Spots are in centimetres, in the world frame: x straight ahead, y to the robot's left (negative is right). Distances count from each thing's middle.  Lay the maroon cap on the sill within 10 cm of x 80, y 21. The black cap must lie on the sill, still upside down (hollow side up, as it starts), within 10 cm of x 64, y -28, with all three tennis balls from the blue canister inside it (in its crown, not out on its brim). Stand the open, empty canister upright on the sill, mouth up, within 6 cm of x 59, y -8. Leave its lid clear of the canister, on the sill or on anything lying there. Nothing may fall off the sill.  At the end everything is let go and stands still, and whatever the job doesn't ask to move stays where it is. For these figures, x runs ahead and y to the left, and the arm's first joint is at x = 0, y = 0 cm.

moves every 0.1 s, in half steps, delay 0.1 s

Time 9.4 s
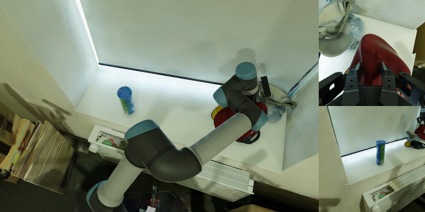C562 R608756385539592496496497400034

R384410516
R384412516
R384412516
R397420515500498500490
R410428510
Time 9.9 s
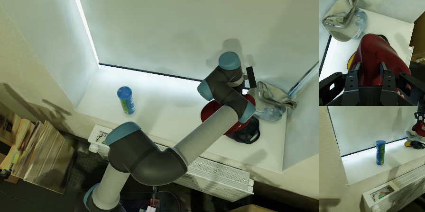C562 R590744388539592497499497400034

R436446506
R460462501
R479474499
R489482497
R494486497
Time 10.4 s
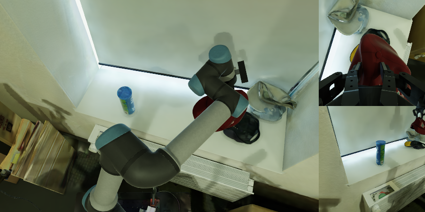C562 R581737389539592497500497400034

R500492497
R501496499
hold
R504502499
R504504501
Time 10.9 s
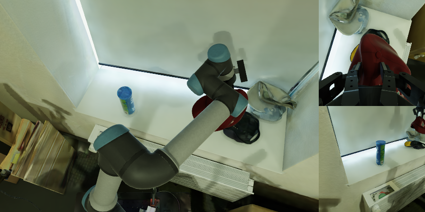C562 R580735389539592497499497400033

R504504501
R503504500
R503504500
R503504500
R503504500
R503504500
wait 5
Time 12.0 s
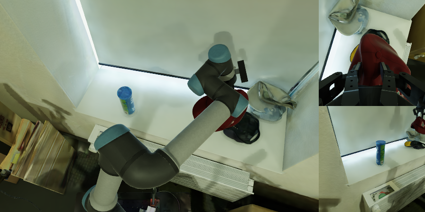C562 R580736389539592497499497400033

hold
R485496516501498499490
R445490558501496499490
R379478617504492499490
R299466681507488498490
R318470661507490498490
R247462695508486497490
R301472644507490498490
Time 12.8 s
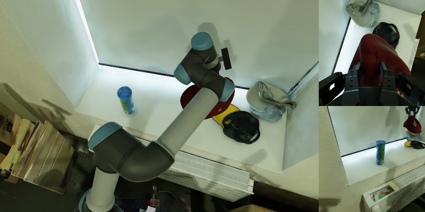C562 R563733406540592501503500400033

R222464671508486497490
R279472629507490498490
R193462649510486498490
R258470611507490498490
R316478579506492500490
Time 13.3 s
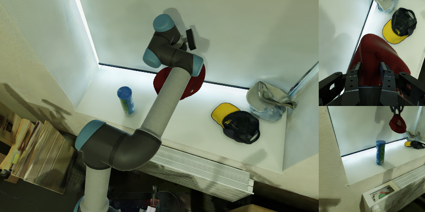C562 R527728430541591507510504401033

R246472586507488498490
R299478562506492500490
R206470572508488500490
R263476553508490500490
R201472548508488500490
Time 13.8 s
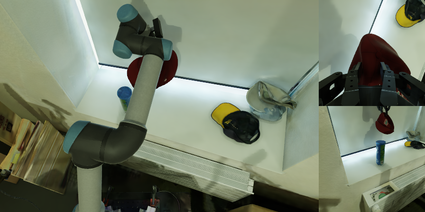C562 R492724442540591513515507401033

R270478532508490500490
R236476521508488500490
R241476509508488500490
R295482503506492500490
R333486498506494500490
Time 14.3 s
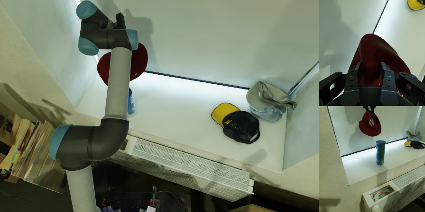C562 R454720447539590519520512403033

R392492497
R436494497
R463498498
R482498499
R490500499
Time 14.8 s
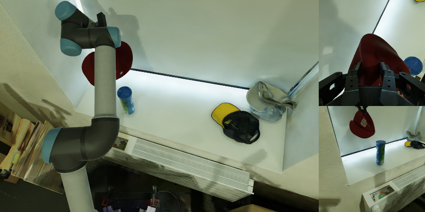C562 R438718447539590522522514403033

R493500499
R496500499
hold
hold
hold
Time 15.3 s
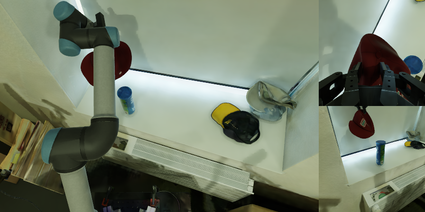C562 R437718447539589522522514404033

hold
R491590527492500500490
R467794569479500499490
R469788567479500499490
R473748554483500498490
R461866543476500496490
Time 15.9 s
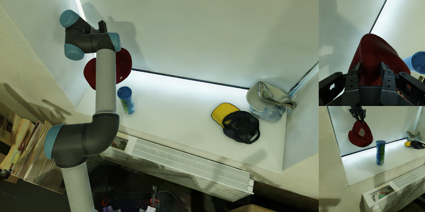C562 R434740453539590517522508403033

R469792526480500498490
R476736516483500498490
R476744502483500498490
R483674498489500497490
R489628497493500499490
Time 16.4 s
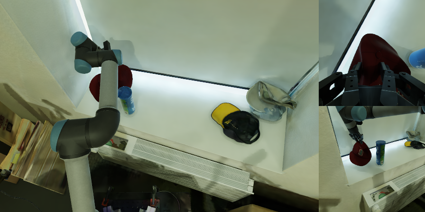C562 R430780457540591508522499403033

R493578496
R497542497
R499522499
R500512500
R500506500
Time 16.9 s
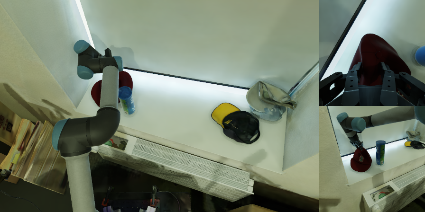C562 R429792457541591506522496403033

hold
hold
hold
hold
R500498500500500500540
R500498500500500500540
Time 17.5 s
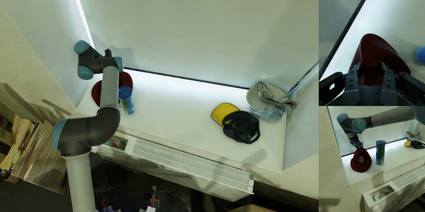C562 R429793457541591506522496403033

R500498500500500500540
R500498500500500500540
R500498500500500500540
R500498500500500500530
R500498500500500500516
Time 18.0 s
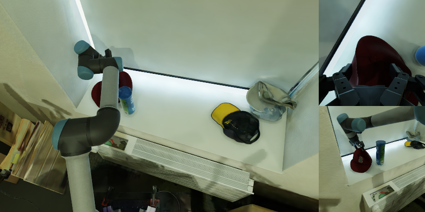C562 R429793457541591506522496403071

R500498500500500500512
R500498500500500500505
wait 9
R499478499497494503500
R497458497497490506500
R501422482493482513500
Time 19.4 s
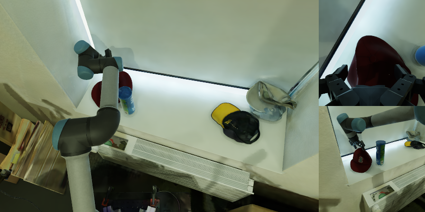C562 R429792456541591505523496403085

R506392467493474519500
R520382436491468524500
R533382407489466526500
R543388383488464527500
R551394369488462527500
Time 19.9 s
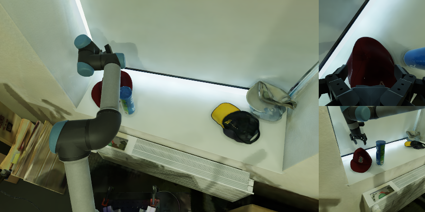C562 R430778450531595506536494407085

R554396360488462527500
R543422392491470521500
R543424389491470521500
R546422386492470523500
R550416373491468524500
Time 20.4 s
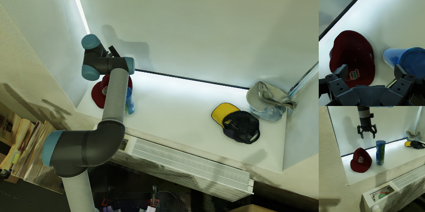C562 R436764432517598505553495415085

R552412367489466526500
R551410366489466526500
R544426387491470521500
R535440409492476517500
R524462437495484511500
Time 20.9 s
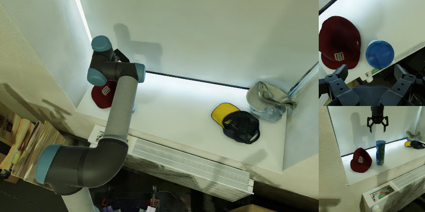C562 R443751414504600501567498426085

R515478462496490507500
R509488479499496504500
R505496489
R504498493
R504500496
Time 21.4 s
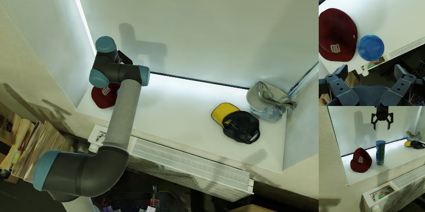C562 R445747408500600500571500429085

R503500497
hold
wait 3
R506546514
R518632531
R523676533
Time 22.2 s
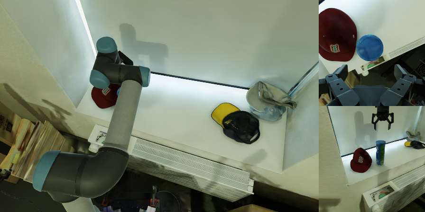C562 R446748408500600500571500429085

R522660529
R515618520
R507572510
R504540504
R501522501
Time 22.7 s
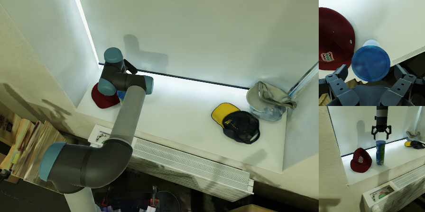C562 R449767412500600501571500429085

R501514501
R500510500
R500506500
hold
hold
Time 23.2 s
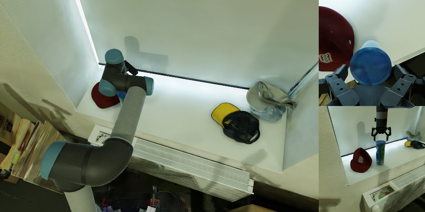C562 R449770412500600500571500429085

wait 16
R499502501
R499504501
R500506503
R499506501
R499508501
R499510501
R500512500
R500514500
R499518499
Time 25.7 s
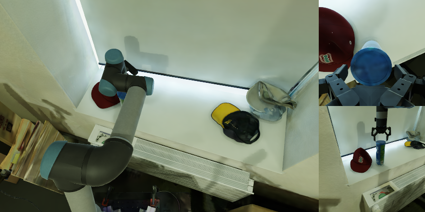C562 R449769412500600501571500429085

R499520499
R499520499
R499520499
R499520499
R499518496
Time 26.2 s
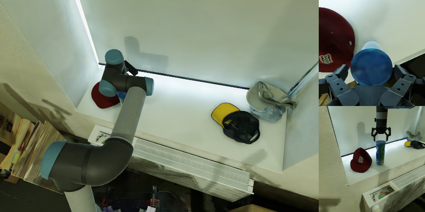C562 R449770412500600501571501429085

R499516496
R499516496
R499514496
R499514499
R499512499
